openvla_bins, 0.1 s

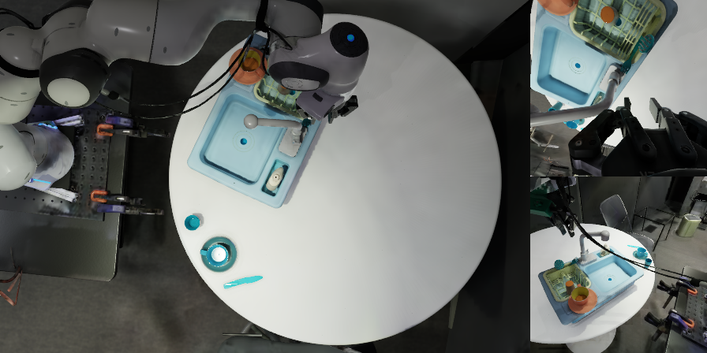R 131 -136 1286, -4 30 95, 100 -6 6, 33. Camera 1516, 0 -7 -100

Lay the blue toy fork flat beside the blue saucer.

124 123 133 125 133 139 99
